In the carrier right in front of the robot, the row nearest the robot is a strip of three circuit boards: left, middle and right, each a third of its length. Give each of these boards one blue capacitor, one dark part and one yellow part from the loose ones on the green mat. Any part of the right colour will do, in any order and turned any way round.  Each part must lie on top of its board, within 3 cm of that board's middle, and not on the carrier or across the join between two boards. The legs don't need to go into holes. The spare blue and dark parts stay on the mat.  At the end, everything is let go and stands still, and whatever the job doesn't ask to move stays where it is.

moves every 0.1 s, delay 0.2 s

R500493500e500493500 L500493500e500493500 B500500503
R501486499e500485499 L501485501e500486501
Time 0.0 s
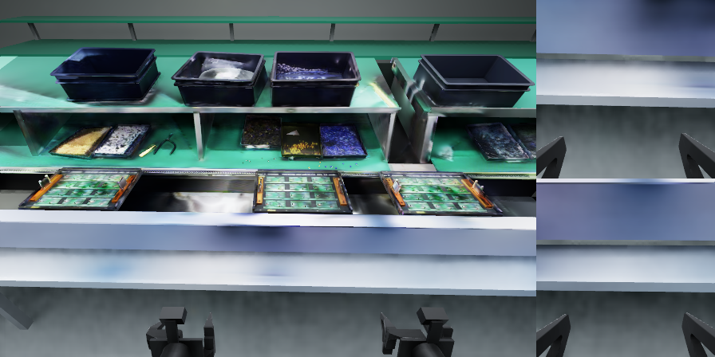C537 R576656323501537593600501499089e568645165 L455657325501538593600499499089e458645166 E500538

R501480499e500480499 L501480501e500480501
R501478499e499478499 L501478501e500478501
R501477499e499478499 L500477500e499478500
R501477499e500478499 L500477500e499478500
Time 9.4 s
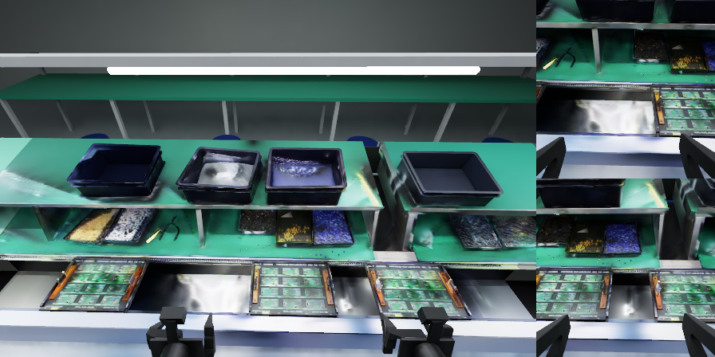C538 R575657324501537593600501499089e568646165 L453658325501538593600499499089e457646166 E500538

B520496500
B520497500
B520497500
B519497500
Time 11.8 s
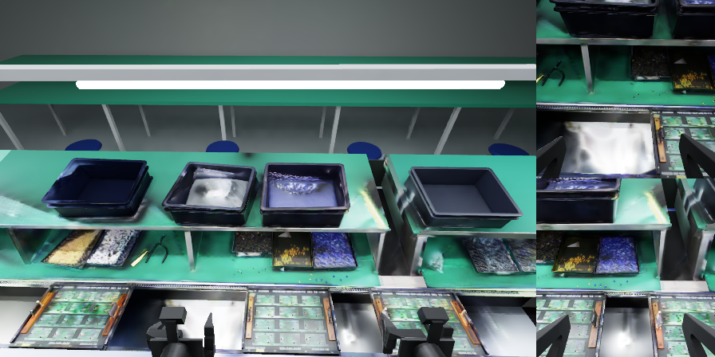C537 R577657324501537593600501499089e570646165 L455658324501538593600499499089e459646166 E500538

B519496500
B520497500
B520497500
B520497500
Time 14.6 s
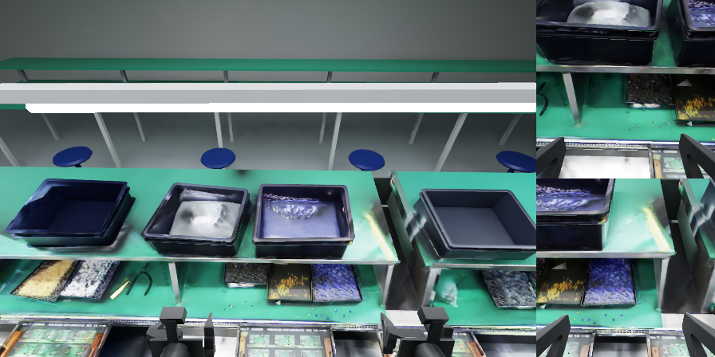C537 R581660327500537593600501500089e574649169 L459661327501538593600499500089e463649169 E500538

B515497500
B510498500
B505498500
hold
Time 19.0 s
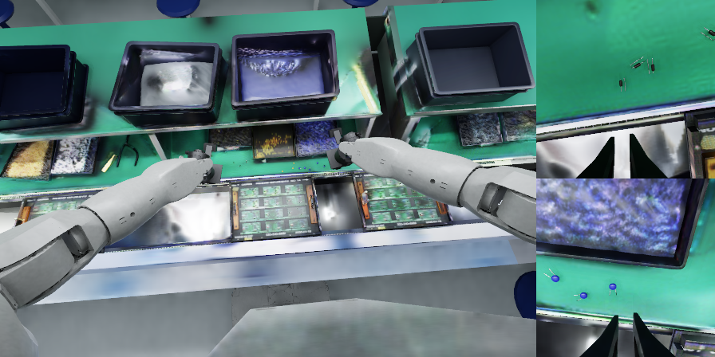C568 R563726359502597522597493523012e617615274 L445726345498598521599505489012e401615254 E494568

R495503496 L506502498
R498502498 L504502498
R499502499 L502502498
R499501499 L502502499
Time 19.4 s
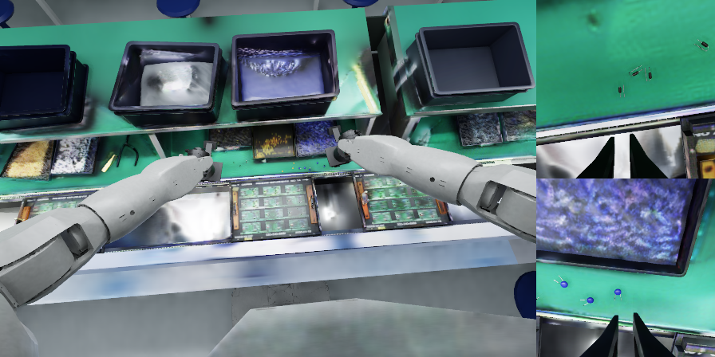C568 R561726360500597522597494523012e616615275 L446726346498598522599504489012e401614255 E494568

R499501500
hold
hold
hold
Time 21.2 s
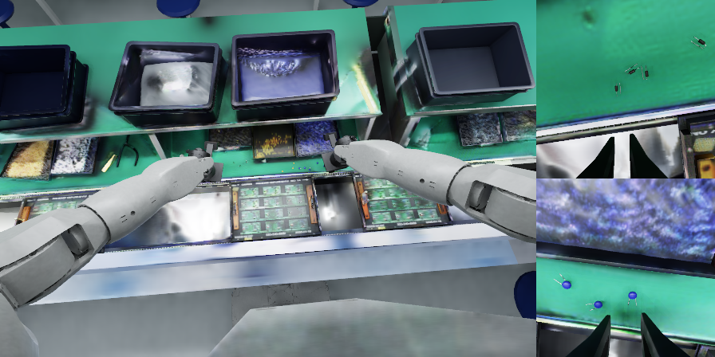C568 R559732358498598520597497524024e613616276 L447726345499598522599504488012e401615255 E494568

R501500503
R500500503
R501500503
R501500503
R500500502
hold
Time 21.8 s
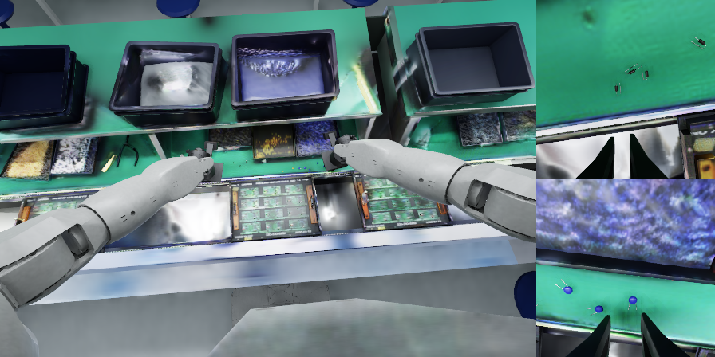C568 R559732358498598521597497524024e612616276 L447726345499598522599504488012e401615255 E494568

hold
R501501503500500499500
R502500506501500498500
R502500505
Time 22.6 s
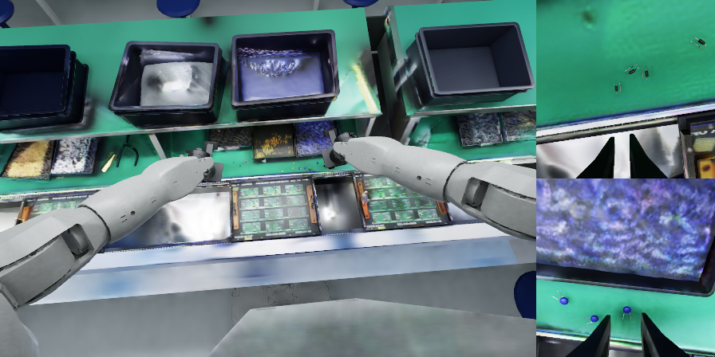C568 R559732361500598522597495523024e611616277 L447726345499598522599504488012e401615255 E494568

R499504501
R500505500e497497506
R500504500e498497506
R499501503
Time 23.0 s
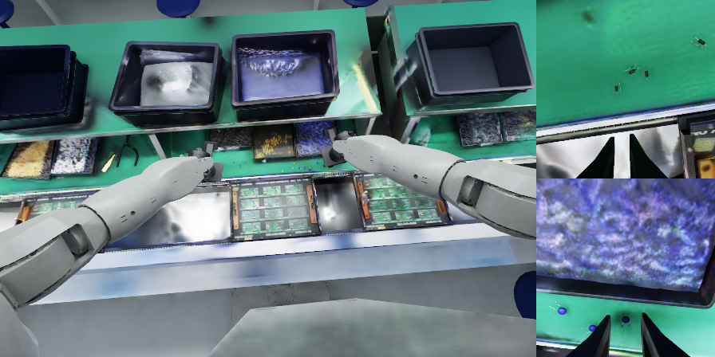C568 R559733362500598522597495523024e609616278 L447726345499598522599504488012e401615255 E494568

R499501505
R499502504
R499503502
R499504501
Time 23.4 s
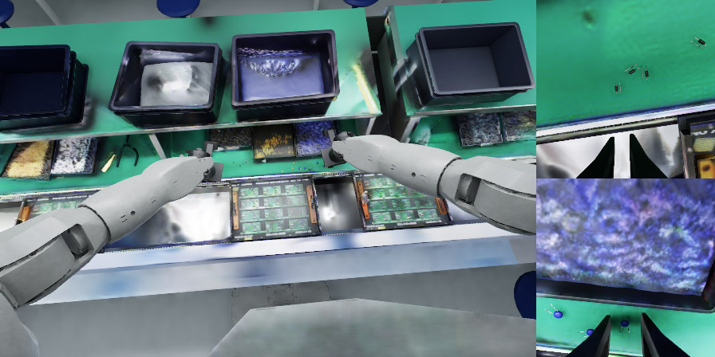C568 R559734363500598522597495524024e608615280 L447726345499598522599504488012e401615255 E494568

R500500500
R500500500500500500500
hold
R501502499
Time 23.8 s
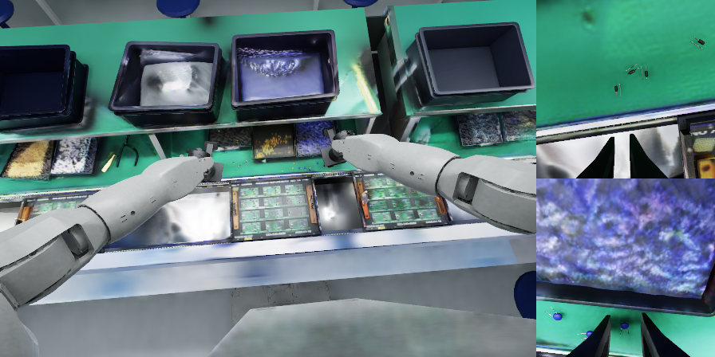C568 R559734363500598521597495524024e607615280 L447726345499598522599504488012e401615255 E494568

R502502499
R501502499
R501503500500500501500
R501503500
R501503500
R501504500
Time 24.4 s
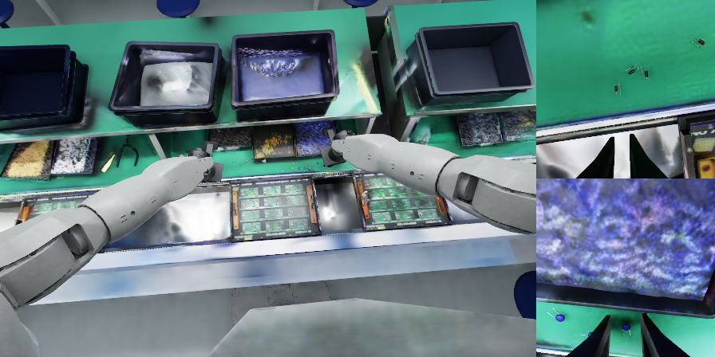C568 R559734364499598521597496524024e607615280 L447726345499598522599504488012e401615255 E494568

R500500500
hold
hold
hold
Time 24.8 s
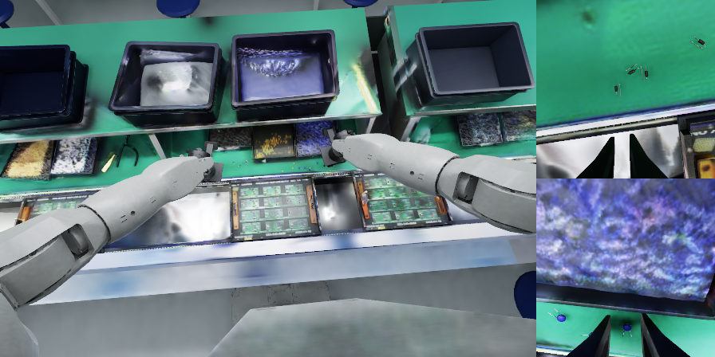C568 R559734364499598521597496524024e607615280 L447726345499598522599504488012e401615255 E494568

R501502499
R500503499500500500475
R500504500500500501475
R500503500500500501489
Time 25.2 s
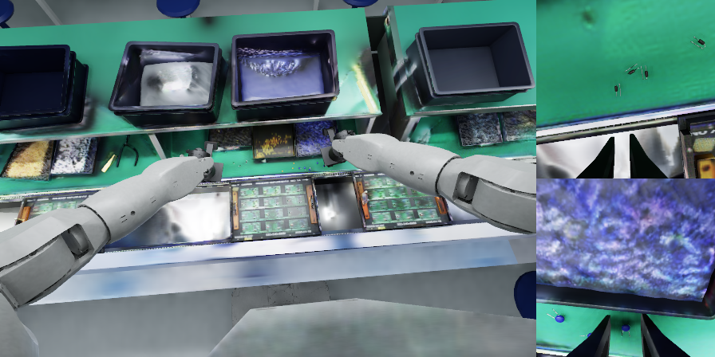C568 R559734364499598521597496524018e607615280 L447726345499598522599504488012e401615255 E494568

R500502500500500500494
R501502500500500499494
R500502500500500500494
hold
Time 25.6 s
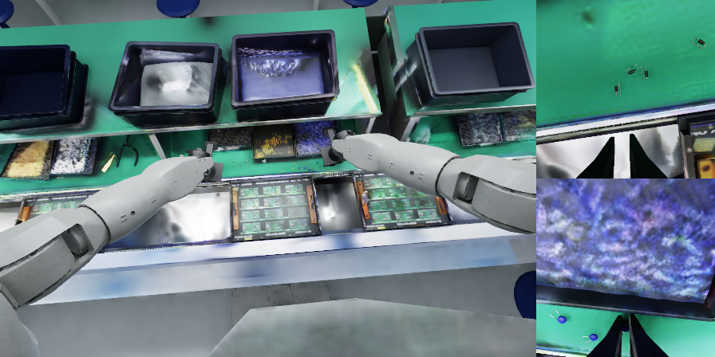C568 R558734364498598521597497524006e608615280 L447726345499598522599504488012e401615255 E494568

hold
R501498500
R500494499
R494491497 L500500500
R486490496499500501494
R472489493497500501494 L499499501
R458489487497500502494 L500499502e498495506
R446489476497500503494 L500500504500499499500e499494508
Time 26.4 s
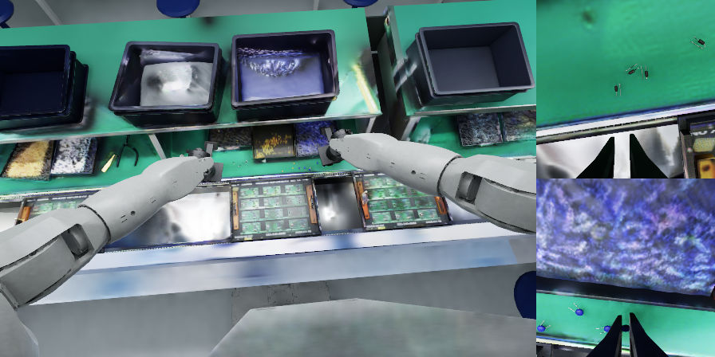C568 R555731363499598521597496524006e608615280 L447726345499598522599504488012e401614255 E494568

R436491464496499505494 L498499508
R444497449495499504494 L497497511501498500500
R456502440495499503494 L497501508
R469505434495499503494 L500503506500498500500
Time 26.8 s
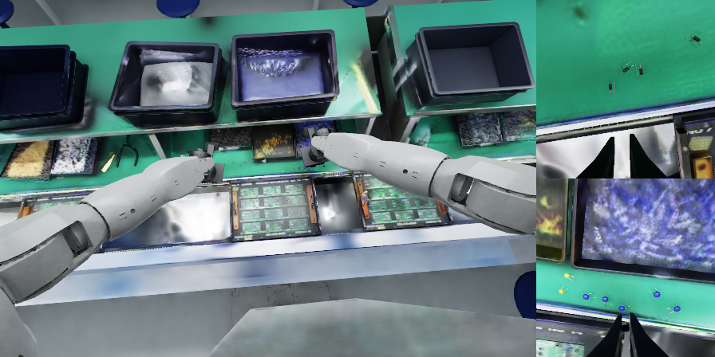C568 R536724356496598518597500523006e605617279 L448726345500598521599503489012e401613256 E494568

R479506432495500503494 L500503506
R492508434495501502494 L500503506
R498509435495501502494 L499503506500498500500
R502509445496500502494 L499503506e502497508
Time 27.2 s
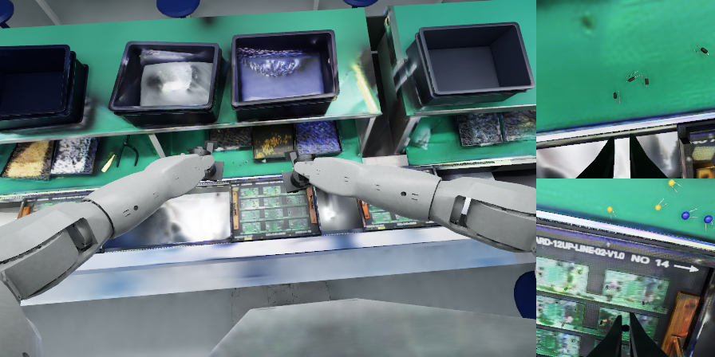C568 R521725331491599512597505524006e607622272 L447728347499598521600503491012e403614258 E494568

R504510454497500501494 L500502506e502496508
R503508468498500501494 L499500509
R502507477 L499501509
R502506485 L499502507
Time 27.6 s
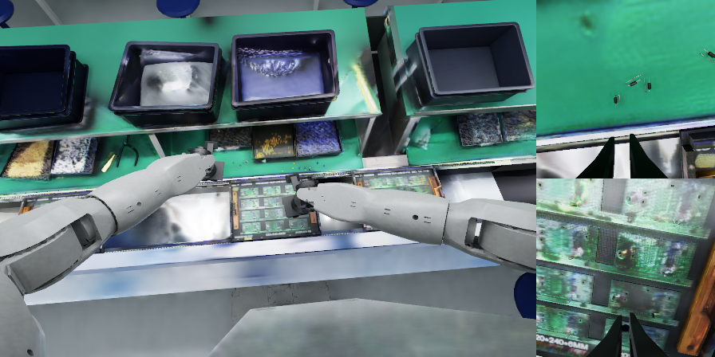C568 R521728311490599508597508523006e613624264 L447729348499598520600503492012e404613260 E494568

R503505490 L499503506
R502504494 L500502506
R502504495 L500502505
R501503498 L500502503
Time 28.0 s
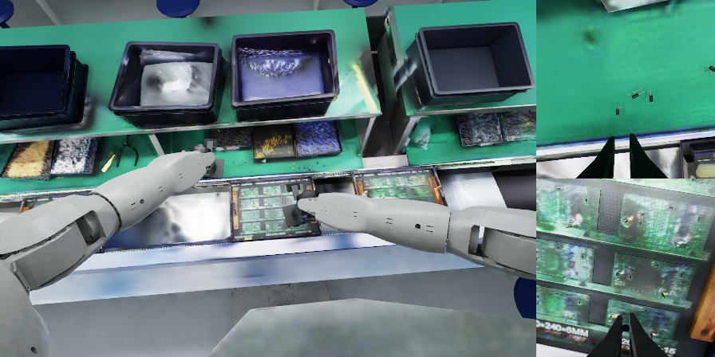C568 R521730305489599507597509523006e614625261 L447730350499598520600503493012e406613261 E494568

R501502498 L500501502
R501502498
R501502498
R501501498
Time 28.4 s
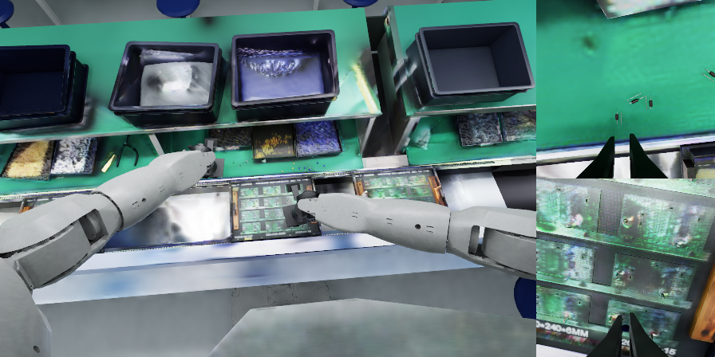C568 R521730305489599508597509523006e614625261 L447730351499598520600503493012e407614261 E494568

R501501498
R502502499
hold
hold
hold
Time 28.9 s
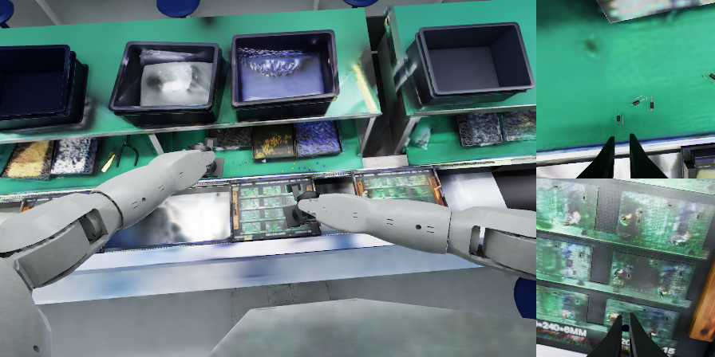C568 R521730305489599507597509523006e614625261 L447730351499598521600503493012e407614261 E494568

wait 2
R500503499 L500502501500499500512
R500506497 L500503501500499500512
R501508496 L500504501500499500506
R500507496499500500494 L499503501
R501506497 L500505502
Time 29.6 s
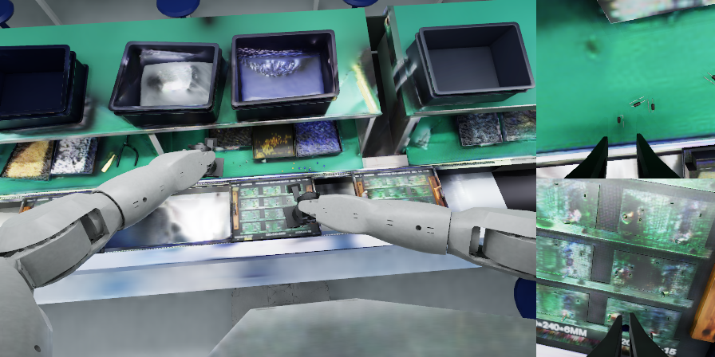C568 R521731304489599508597509523006e614626261 L447730351498598521600503493022e407614262 E494568

R499505498 L499507503
R499504498e498499506 L500506503
R499504498e498498507 L501505503
R498502500 L500504504
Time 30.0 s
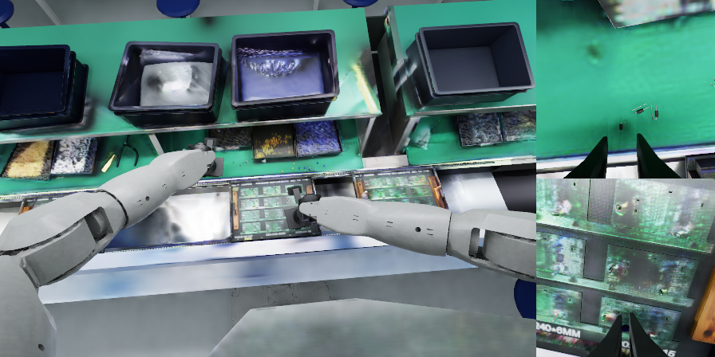C568 R522733303489599507597509523006e614626260 L446732352498598520600503494023e409614262 E494568

R497499506 L499504503e502498505
R497499506 L499503503e501498505
R497500503 L500501504
R497501502 L500501504
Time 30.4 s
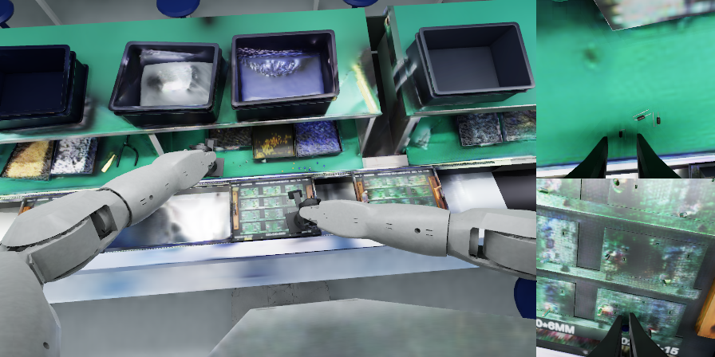C568 R523735301490599506597509523006e614625261 L446734353498598520600503493023e410614264 E494568

R497500502 L501502503
R498500502e499498507 L501503502
Re499497507 L501502503
R500500503 L501502503
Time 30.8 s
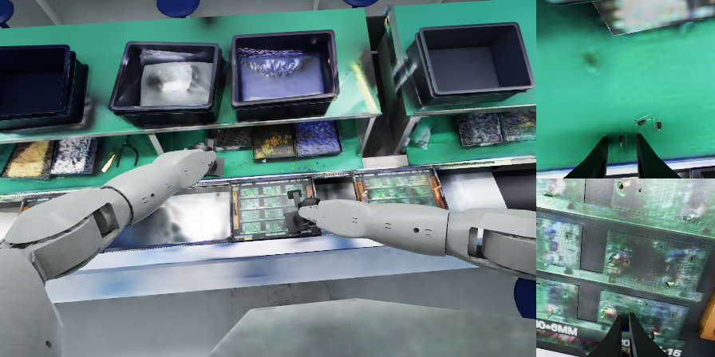C568 R522735301489599506597509523006e614625261 L446734354498598520600503493023e411614265 E494568

R500500500 L500500500
R500500500 L500500500500500500500
hold
hold
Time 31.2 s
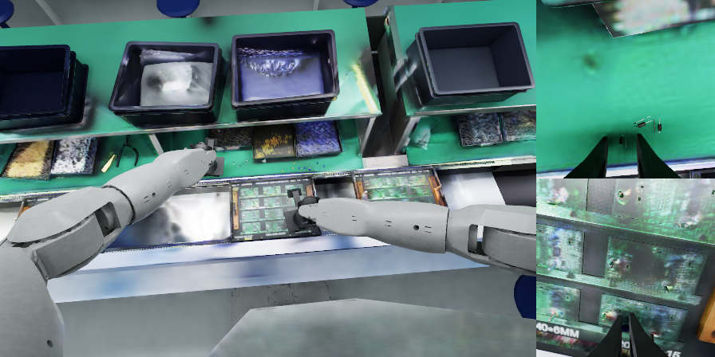C568 R522734302489599506597509523006e614625263 L446734354498598520600503493023e412614265 E494568

hold
hold
hold
hold
R501502499
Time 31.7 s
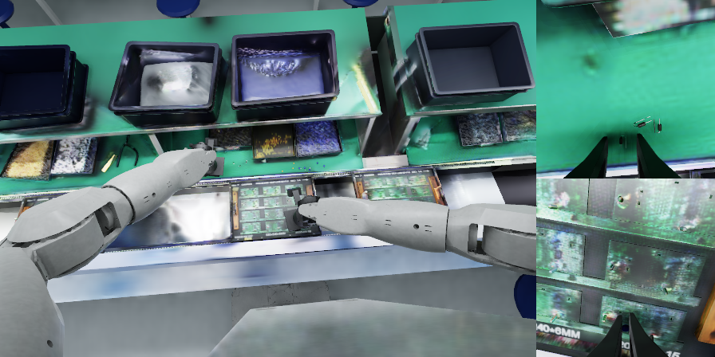C568 R522734302489599506597509523006e614624263 L446734354498598520600503493023e412614265 E494568

hold
hold
R500501500500500500514 L500501500500500500477
R500501500500500500507 L500501500500500500477
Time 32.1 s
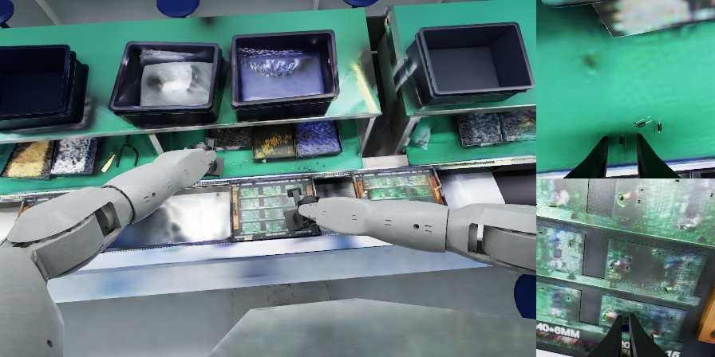C568 R522734302489599506597509523006e614624263 L446734354498598520600503493023e412614265 E494568

R500501500500500500505 L500501500500500500490
hold
hold
hold
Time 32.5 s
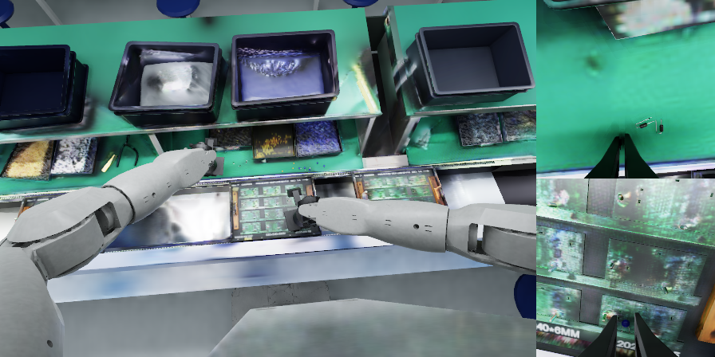C568 R522734302489599506597509523014e614624263 L446734354498598520600503493004e412614265 E494568

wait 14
R500498500 L500498499
R500494500 L500495498
R502488501501502500500 L506490497
R504482503501504500500 L510487497499500500496
R517475509501509500500 L526486491498502498496
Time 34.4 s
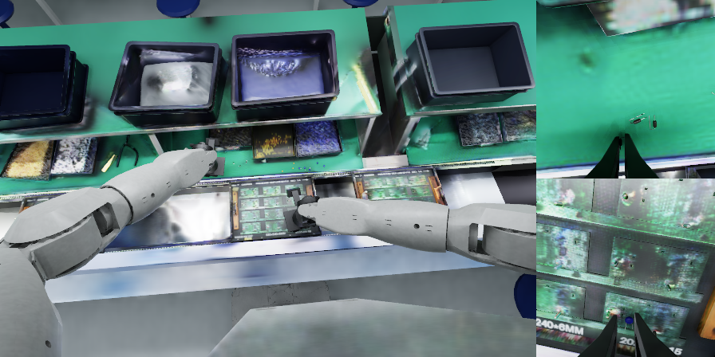C568 R521733302489599506597509522014e615624263 L447733353498598520600503493004e411614265 E494568

R527470514501514501500 L538487485498504498496
R542474524502518501500 L549490473497505498496
R551480531502520500500 L554494463496506497496
R541497542502521499500e514490502 L556500453496506496496
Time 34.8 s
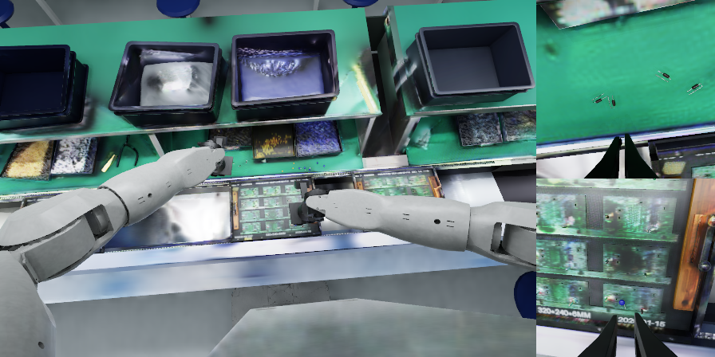C568 R526721306488599510599511508014e621620262 L457727350500598519600502490004e409613263 E494568

R525510550502521499500e494501507 L551503450496506497496
R494519553502520500500 L548505449496505498496
R467518552503520502500 L547506450496505498496
R451519545502520503500 L547507451496505497496
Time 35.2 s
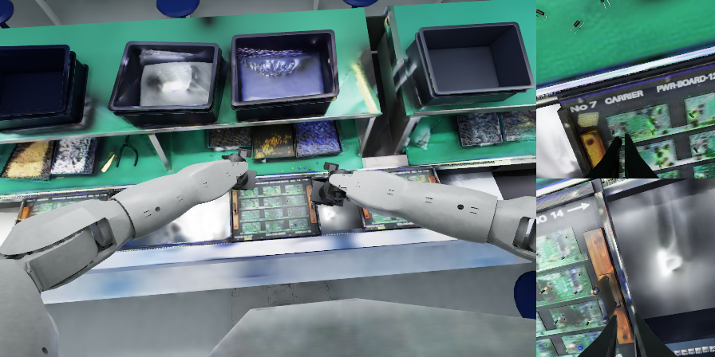C568 R544721324495599515597509478014e625617262 L478725334505599514598498483004e409617260 E494568

R447519542501520503500 L548507450496506497496
R457517538501518502500e436523509 L540508457497505498496
R466515537501516501500e440519507 L531508465497503498496
R476512529501512501500e453513505 L521507476498502499496
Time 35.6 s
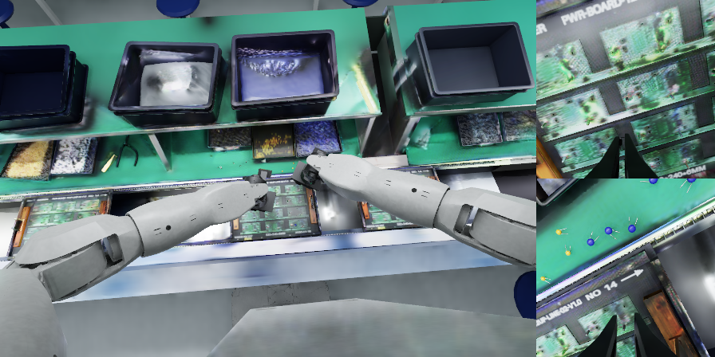C568 R529727341496598520588513454014e606625268 L494727315508599509597494476004e412621256 E494568

R483511518500507500500 L514507482
R490507511 L509506488
R496504509 L508505490
R501504506 L505505493
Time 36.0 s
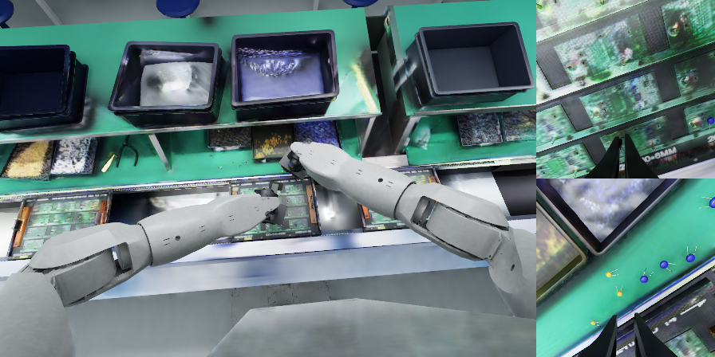C568 R521730353498598521580514442014e590629271 L501729306510599506596492474004e414624253 E494568

R502502507 L503505495
R500501504e496504497 L502503497
R499501501e497505496 L501502498
R497501499 L501502498
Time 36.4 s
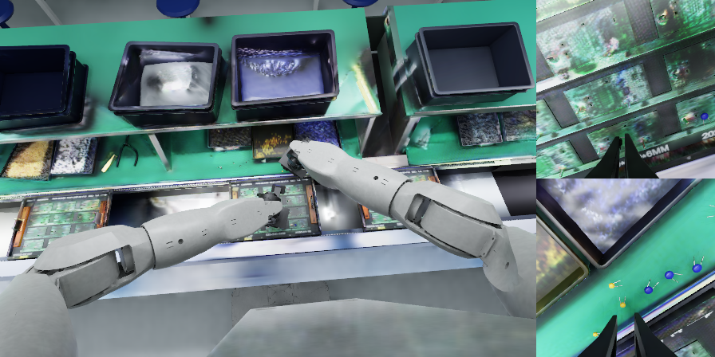C568 R522731355499598521580514441014e588629272 L503730304510599506596492474004e415625253 E494568

R497503496 L501502498
R498503496 L501502498
R499502498 L501502498
L500502499
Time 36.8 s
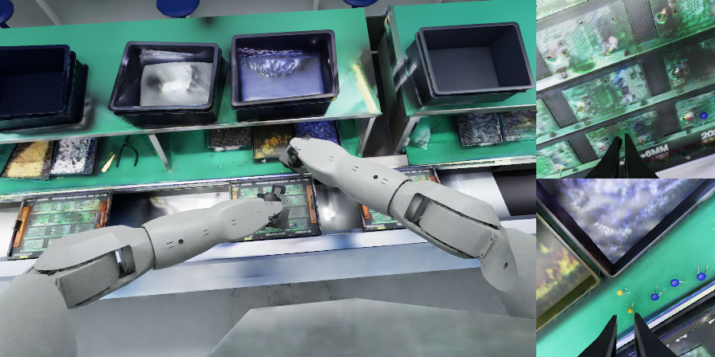C568 R522730357499597522580515441014e587629272 L503730304510599506596492474004e415625253 E494568

hold
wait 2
R500503501501500500510 L501504499
R501505501501501500510 L501506498500501499496
R500506501500501500507 L502507496
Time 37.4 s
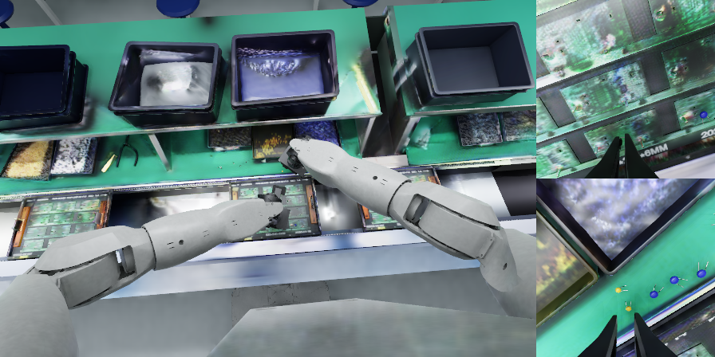C568 R522731356499598522580514442015e587629271 L504731303510599506596492474004e415625252 E494568

R500505501 L500507497
R500504502 L499507498
R500504502 L501506498
R501504502 L501505498
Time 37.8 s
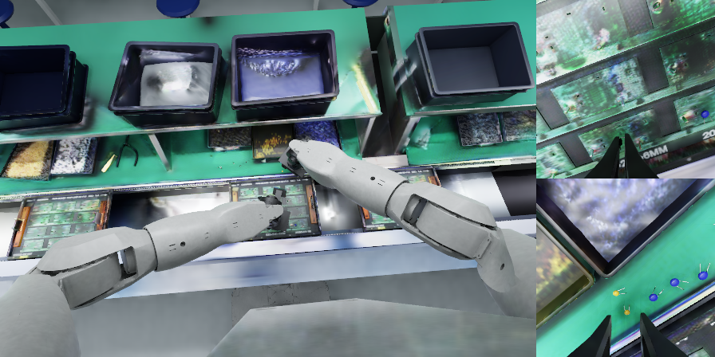C568 R522732356499598522580514441023e585630271 L504733302511599506596491473004e416626252 E494568

R501503502 L501504498
R500503502 L500504499
R500503502 L500503499
R500502502 L499503499e501504495
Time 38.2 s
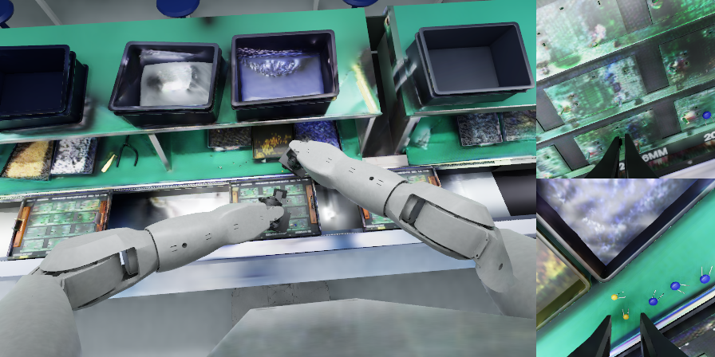C568 R522734356499598522579514441023e585630271 L504734302511599506596491473004e417626252 E494568

R500502503 L500502499e501504495
R500503503 L500503498
R500503502
R500500500 L500500500
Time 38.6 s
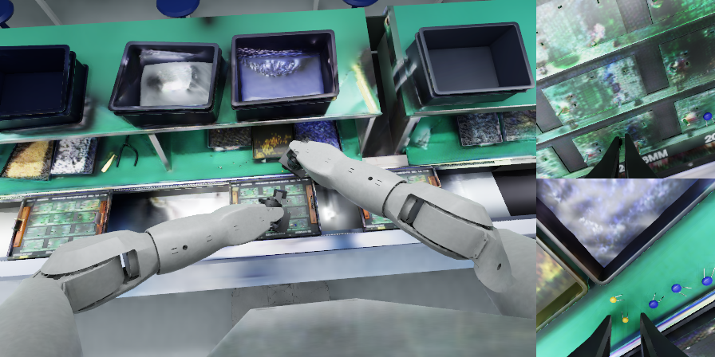C568 R522735356499598522579514441023e584630271 L505734301511599507596491473004e417627251 E494568

R500500500500500500500 L500500500
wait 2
R501502501
R501502501501500501500
R501503501
R501503501
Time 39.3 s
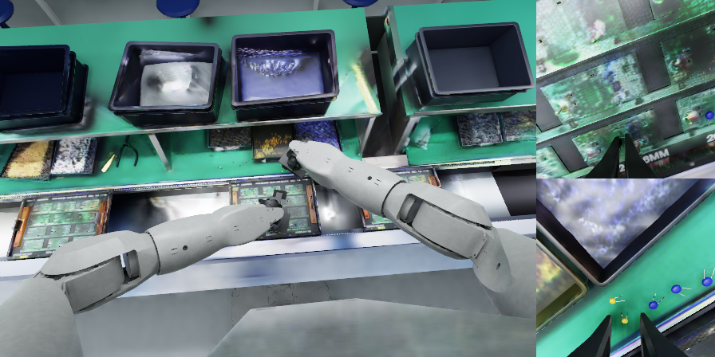C568 R522735356499598521580514441023e584630271 L504735301511599506596491473004e417627251 E494568

R500503501
R501503501
R500500500
hold
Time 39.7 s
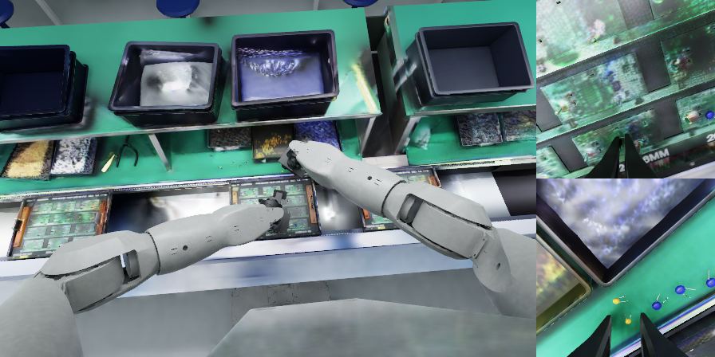C568 R522735357498598522580514441023e584630271 L504735301511599506596491473004e417627251 E494568

hold
hold
R500502501500500500477 L500501500500500500514
R500503501500500500477 L500502500500500500507
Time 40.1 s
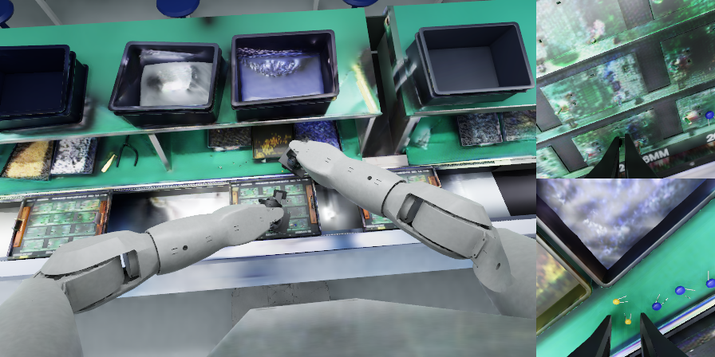C568 R522735357499598522580514441023e584630272 L504735301511599506596491473004e417627251 E494568

R500503500500500500490 L500502500500500500505
R500502500
R500502500
R500502500
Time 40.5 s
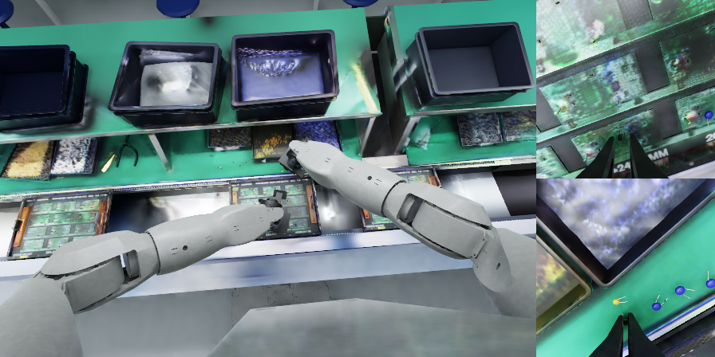C568 R522735357499598522580514441004e584630272 L504735301511599506596491473012e417627250 E494568

R500502500
R500502500
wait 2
R500498500 L500497500
R500495499 L500494500
R504491493500497500496 L492490505501498501500
R508489488499495500496 L484487509501497501500
R518489474498488499496 L467487522502493501500
R523489462498482498496 L454488532503490502500
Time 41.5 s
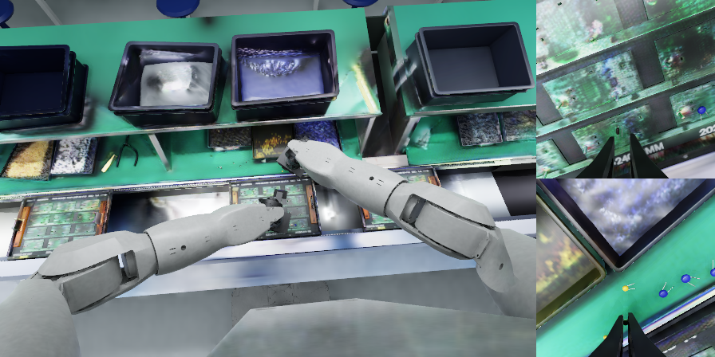C568 R520731356497597522581516444004e587629271 L504732301511599506596491474012e415626250 E494568

R517492448498477498496 L445488549505486503500
R506495440497474498496 L444489560505485503500
R489497439497473498496 L451493568505485503500
R474497442498473499496 L460495572505485503500
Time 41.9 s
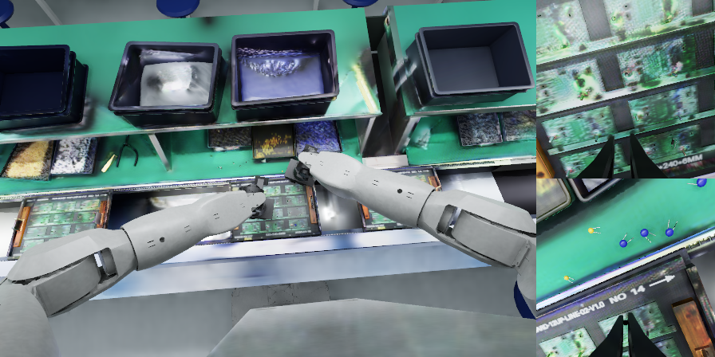C568 R525727339494598518594512467004e602628267 L489727314509599511599493487012e409622251 E494568

R462499449498473500496 L476498570505486503500e526505519
R459501453497473500496 L494500567504487501500e537509522
R462503464498478500496 L507504552503491500500
R466501477499482500496 L514508537502493500500
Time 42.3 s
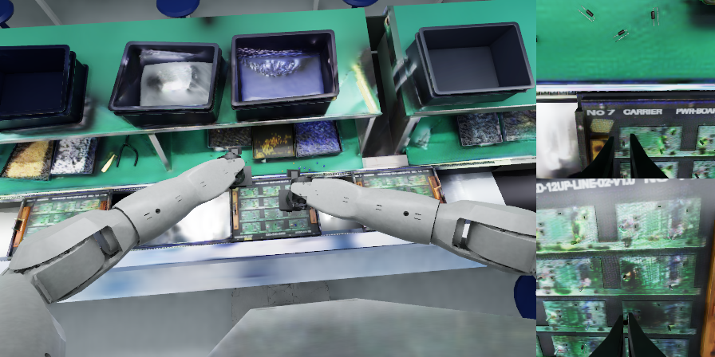C568 R515728314491599510599509506004e607627264 L472725343500598519600498509012e413621257 E494568

R475501487500488500496 L512506528502495500500
R480502491500492500496 L510505524502496500500
R489505493500496500496 L507502519
R494506494 L503502515
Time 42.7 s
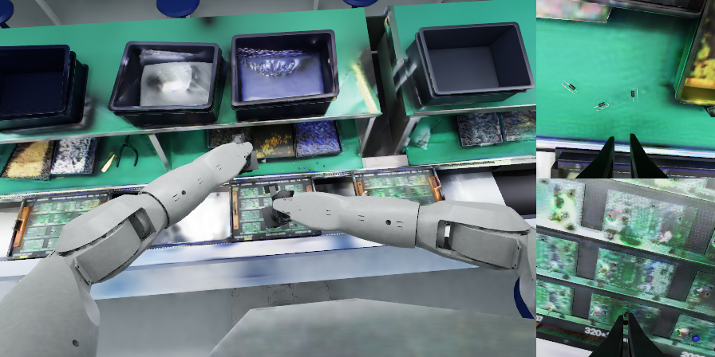C568 R503729304489599506595509529004e601629266 L477729355499598520598497517012e426623264 E494568

R497504497 L501502510
R499504499e498498506 L499502507
R500503499e499497506 L500500505
L502499504
